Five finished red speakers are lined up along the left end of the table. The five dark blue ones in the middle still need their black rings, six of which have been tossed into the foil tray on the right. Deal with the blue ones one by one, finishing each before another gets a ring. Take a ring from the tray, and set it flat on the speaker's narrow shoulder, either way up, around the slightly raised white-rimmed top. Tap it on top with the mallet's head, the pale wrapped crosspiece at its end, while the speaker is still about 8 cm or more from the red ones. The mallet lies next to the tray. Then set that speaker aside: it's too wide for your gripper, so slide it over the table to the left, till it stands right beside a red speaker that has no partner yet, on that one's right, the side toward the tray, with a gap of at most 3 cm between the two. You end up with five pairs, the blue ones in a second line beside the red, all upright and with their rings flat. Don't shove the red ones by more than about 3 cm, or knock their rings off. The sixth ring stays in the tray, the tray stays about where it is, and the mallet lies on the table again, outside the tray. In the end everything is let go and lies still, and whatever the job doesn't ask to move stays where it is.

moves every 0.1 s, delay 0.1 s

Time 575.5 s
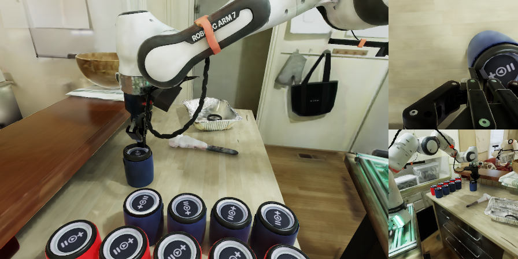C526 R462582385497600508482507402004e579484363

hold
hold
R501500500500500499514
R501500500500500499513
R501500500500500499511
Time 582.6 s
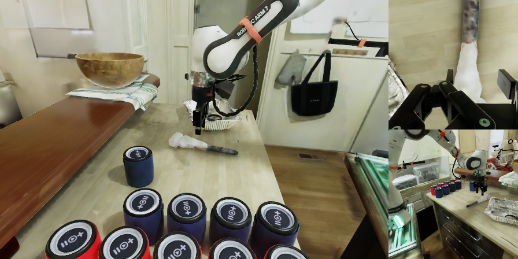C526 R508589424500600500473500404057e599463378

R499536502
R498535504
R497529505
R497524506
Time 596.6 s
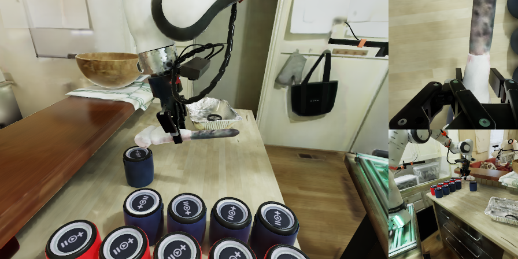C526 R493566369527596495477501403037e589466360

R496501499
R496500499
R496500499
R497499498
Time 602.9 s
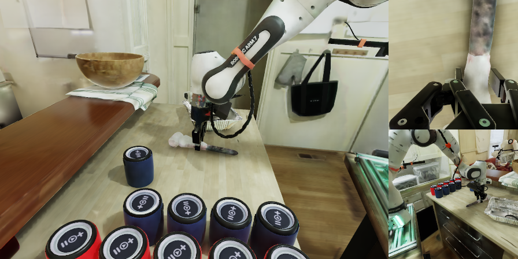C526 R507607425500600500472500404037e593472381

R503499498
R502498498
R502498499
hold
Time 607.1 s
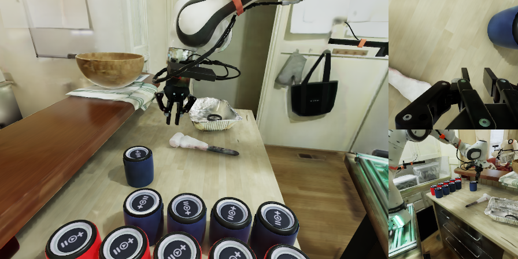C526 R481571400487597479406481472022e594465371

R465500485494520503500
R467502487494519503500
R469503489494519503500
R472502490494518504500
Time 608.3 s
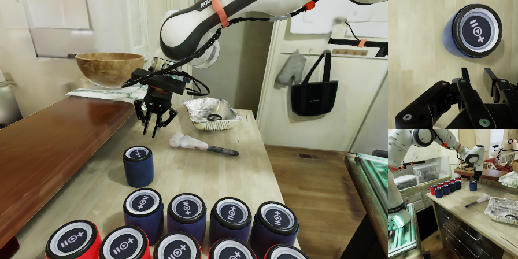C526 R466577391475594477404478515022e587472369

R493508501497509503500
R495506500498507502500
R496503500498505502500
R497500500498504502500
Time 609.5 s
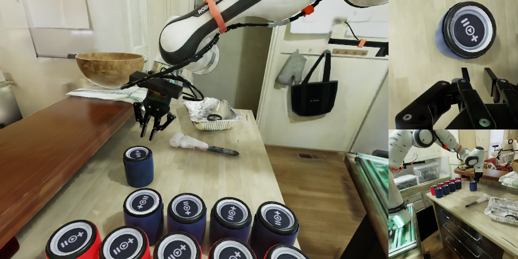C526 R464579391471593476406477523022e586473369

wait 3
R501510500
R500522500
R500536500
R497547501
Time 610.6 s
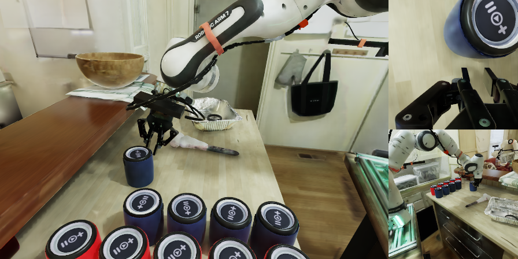C526 R467595391472593477405478524022e583479370

R488530499
R487526497
R486516494
R485510490
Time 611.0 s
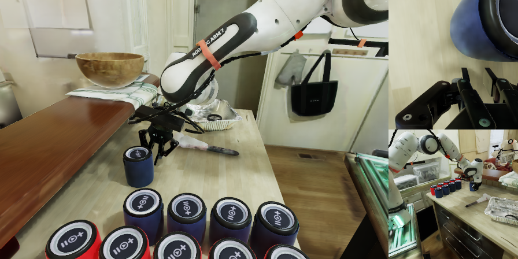C526 R467603390473593477405478523022e581483370

R484503484
R484500478
R483499471
R483499463
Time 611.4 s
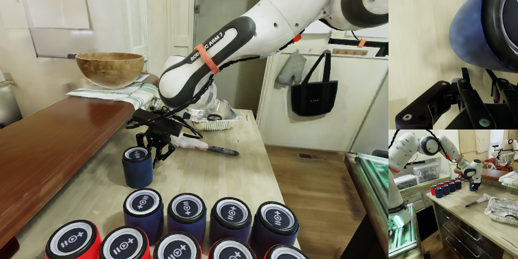C526 R464604387472593478405476522022e580484368

R483499457
R483499455
R484499455
R485499457
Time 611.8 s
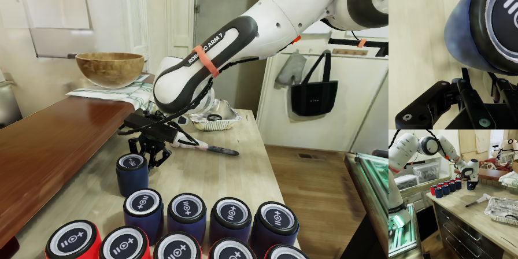C526 R461603375471593477405476521022e579484364

R485498459499499500500
R485498460
R485498460499498499500
R485498460
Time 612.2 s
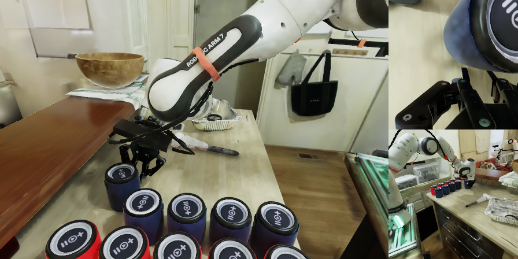C526 R458602364471593477405475520022e578484359

R488500470499498499500
R489502472
R490503476499498498500
R490503477
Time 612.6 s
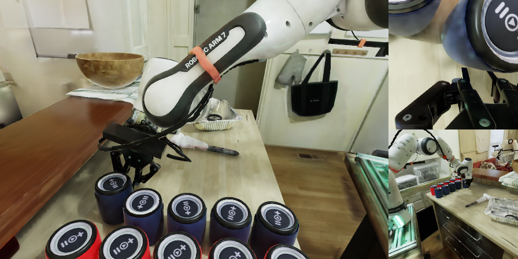C526 R456600356470592476405475519022e577484356

R491504480
R492505480
R493506482
R493506483500498498500
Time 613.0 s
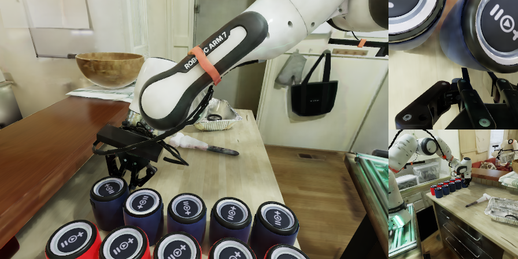C526 R454600352470592476405474519022e577485354

R494506483
R493505483
R493505482
R494505484
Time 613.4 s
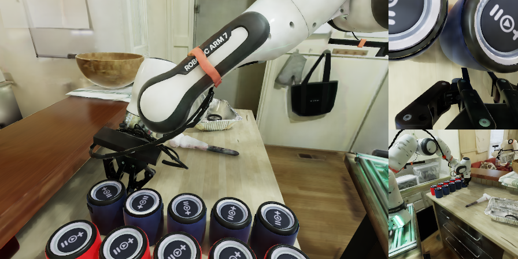C526 R454599349470592476405474517022e577485353

R494506488
R495506491
R495506494
R495506494
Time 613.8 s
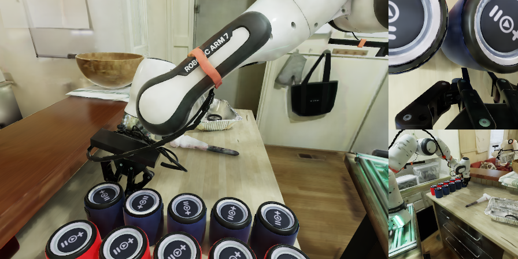C526 R454599348471592476405474517022e576485352

R495506494
R495506494
R496504495
R496502496
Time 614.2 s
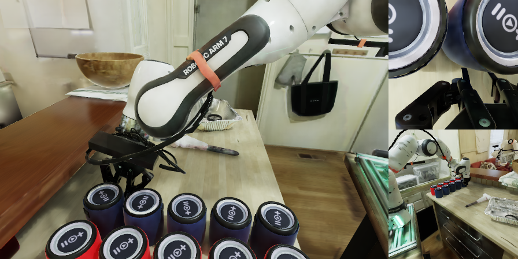C526 R453601347472593476404476517022e576487352

R497499497
R497498498
R498498499
hold
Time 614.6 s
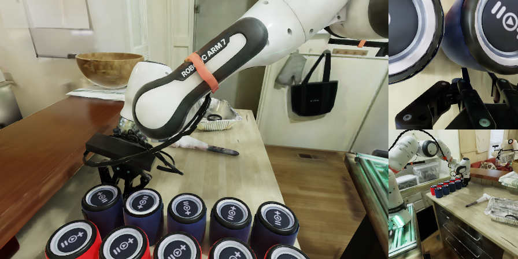C526 R452601346473593475404476517022e575488352

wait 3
R502490507
R504481514
R506460518
R511441522
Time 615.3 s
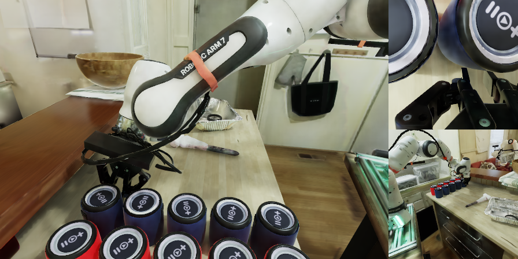C526 R451599347472593475405475518022e576486353

R516425521
R522417520
R533418517501500498540
R542422515501500497540
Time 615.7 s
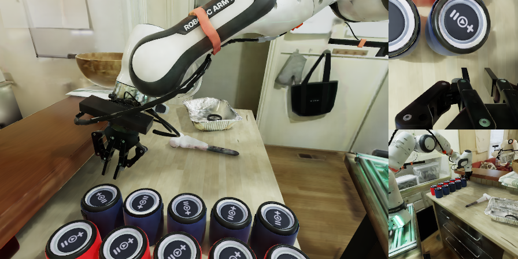C526 R450577351470592473405474517026e581477354

R546437512502500497540
R548450510502500497540
R541471509502501497540
R533488508502501497531
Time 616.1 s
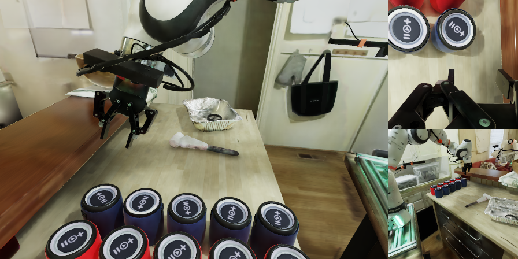C526 R457559352471592473405475517063e588466354

R526498509502501498522
R520502509502501498513
R517502510
R515499510
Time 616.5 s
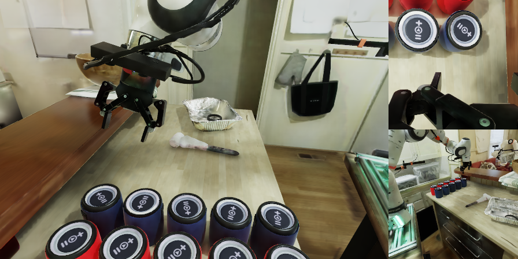C526 R460559352472592473404476517085e591462354

R513498508
R511499505
R507501501
R503503499
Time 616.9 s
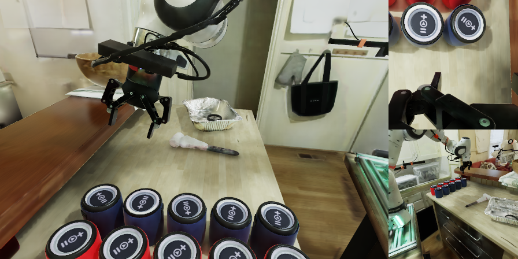C526 R463557355473593475404477518085e593460354

R499504499
R497503499
R496502500
R496501500
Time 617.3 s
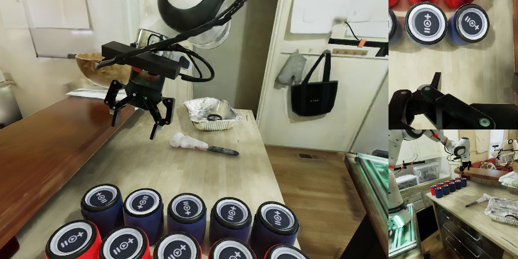C526 R464558354473593475404477517085e594460354

R496501501
R497501501
R497501500
R497501500
R497501500
R497501500
R497501500
R497501500
R497501500
R497500500
R498500500
hold
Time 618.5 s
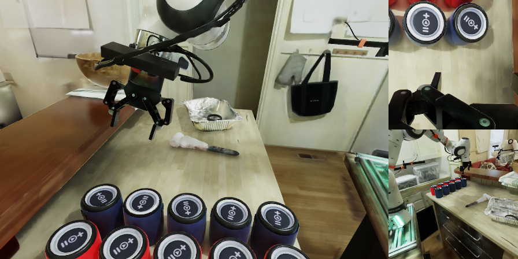C526 R463558354473593475404476517085e593460354

hold
hold
hold
hold
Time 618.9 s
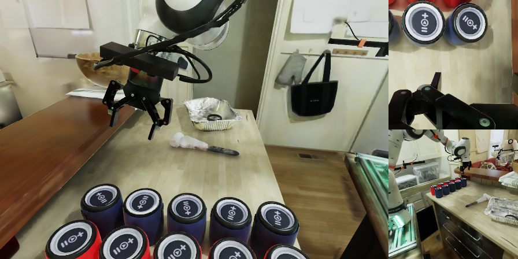C526 R463558355472593475404476517085e593460354

hold
hold
hold
hold
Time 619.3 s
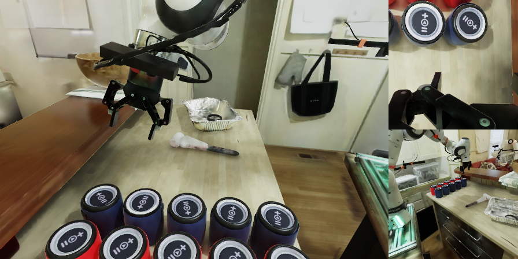C526 R463558355472593475404476517085e593460354

hold
hold
hold
hold
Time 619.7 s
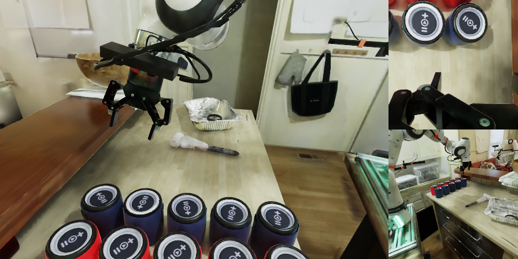C526 R463558355472593475404476517085e593460354

hold
hold
hold
hold
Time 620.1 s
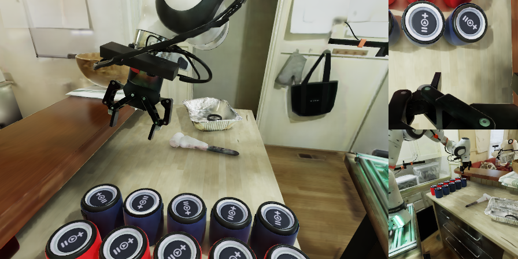C526 R463558355472593475404476517085e593460354

done
